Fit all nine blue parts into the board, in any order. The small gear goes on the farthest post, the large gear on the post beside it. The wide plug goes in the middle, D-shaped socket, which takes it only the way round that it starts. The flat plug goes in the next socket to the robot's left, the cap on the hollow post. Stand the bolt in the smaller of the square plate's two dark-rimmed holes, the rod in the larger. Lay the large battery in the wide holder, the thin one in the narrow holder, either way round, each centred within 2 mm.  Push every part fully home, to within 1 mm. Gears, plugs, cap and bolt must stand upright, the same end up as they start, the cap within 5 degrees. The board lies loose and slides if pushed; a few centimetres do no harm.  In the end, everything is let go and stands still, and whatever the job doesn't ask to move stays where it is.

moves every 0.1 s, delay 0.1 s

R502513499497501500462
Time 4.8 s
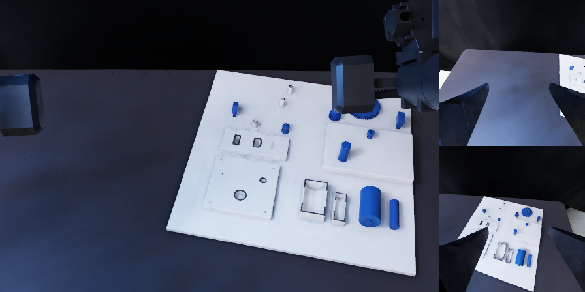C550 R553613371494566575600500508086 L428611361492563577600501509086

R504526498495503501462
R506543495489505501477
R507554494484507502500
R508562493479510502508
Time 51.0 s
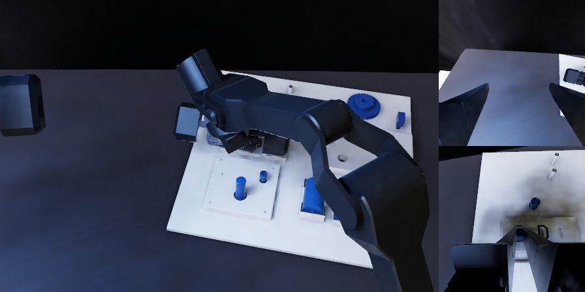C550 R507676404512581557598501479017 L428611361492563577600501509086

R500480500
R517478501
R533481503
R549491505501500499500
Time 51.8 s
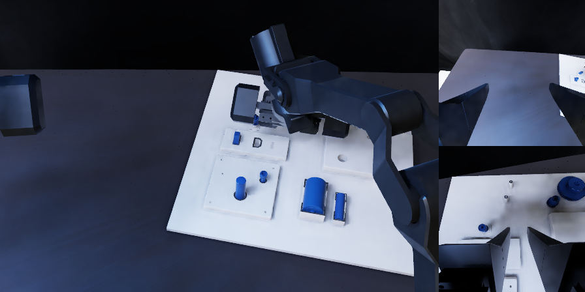C550 R536668408513580559597501478024 L428611361492563577600501509086

R560499507
R560499506502499499500
R561499506
R557499506501500499500
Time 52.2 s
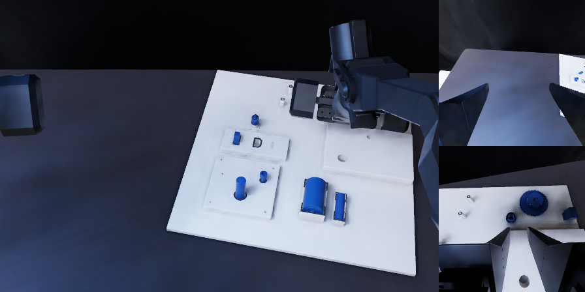C550 R560668411513579560598501478024 L428611361492563577600501509086

R553499505
R544500505501500499500
R537499505
R523504503
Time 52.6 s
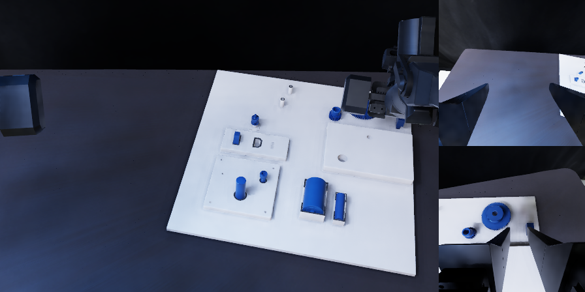C550 R579668413514578561597500478024 L428611361492563577600501509086

R514508502
R505508500
R501502500
hold
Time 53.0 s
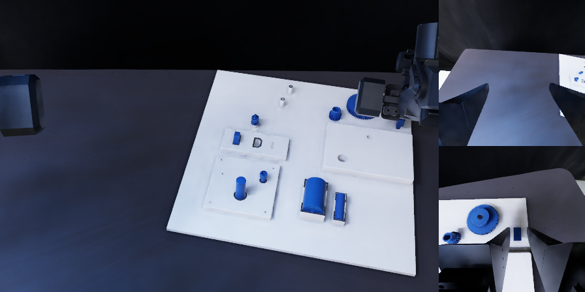C550 R583670414513578561597501478024 L428611361492563577600501509086

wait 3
R499505501
R499510502501501500500
R499512501
R499512500
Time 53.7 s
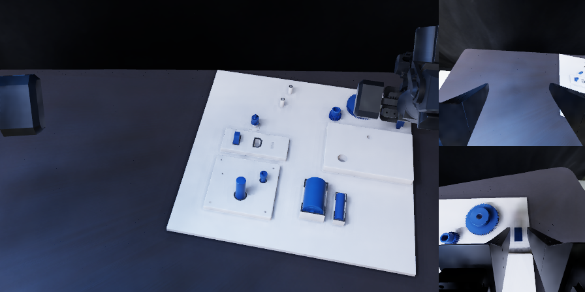C550 R582672414513578561598501478024 L428611361492563577600501509086

R500509499
R500507499
R500503500
hold
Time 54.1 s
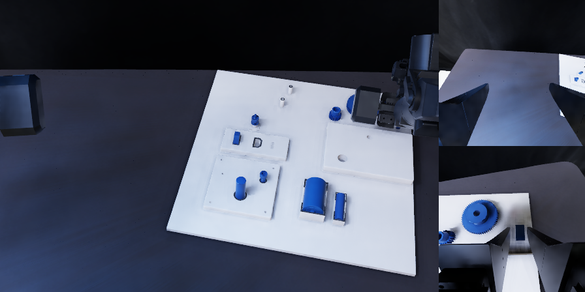C550 R582675414513578562597501478024 L428611361492563577600501509086

hold
hold
R500500500499500500482
R500500500499500500482
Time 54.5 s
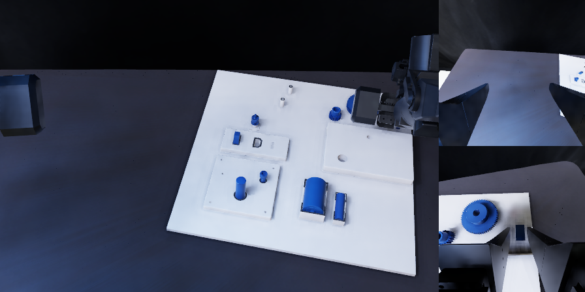C550 R582675414513578561597501478012 L428611361492563577600501509086

R500500500500500500494
hold
hold
hold
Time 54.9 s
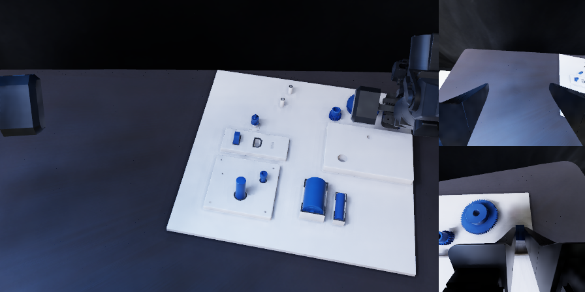C550 R582675414513578561597501478009 L428611361492563577600501509086

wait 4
R497491499
R495481499
R478481497
R462487494
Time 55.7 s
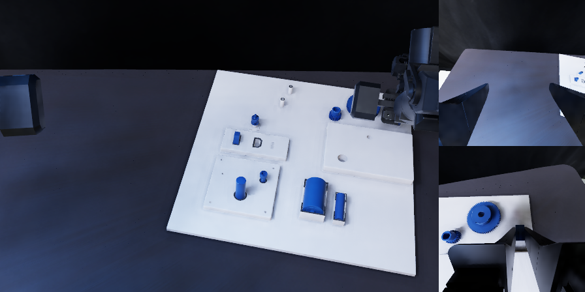C550 R580671414513578561597501477009 L428611361492563577600501509086

R446495491
R441498490
R439500490500500501500
R439500490
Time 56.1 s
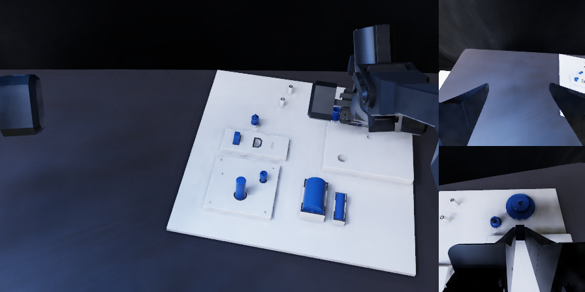C550 R556669409513578561598500478009 L428611361492563577600501509086

R440501490500499501500
R439499491
R442499491
R445499491499500501500
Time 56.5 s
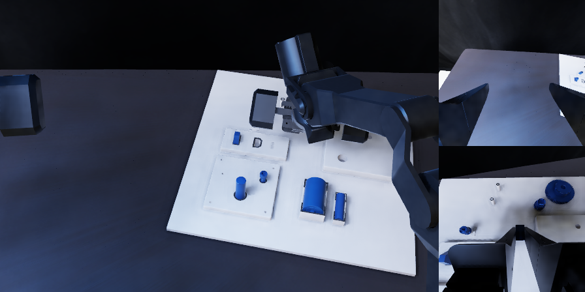C550 R535669406513578562598501479009 L428611361492563577600501509086

R454501493
R462502494
R477507497
R489511499
